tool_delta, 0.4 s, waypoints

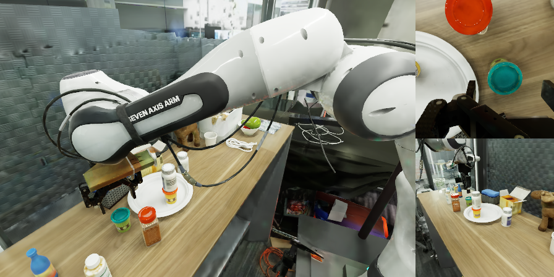R -239 428 399, 0 100 0, -76 0 -65, 73. Camera 530, 0 49 87, 100 0 0

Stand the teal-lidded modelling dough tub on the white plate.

R491501519500500499501
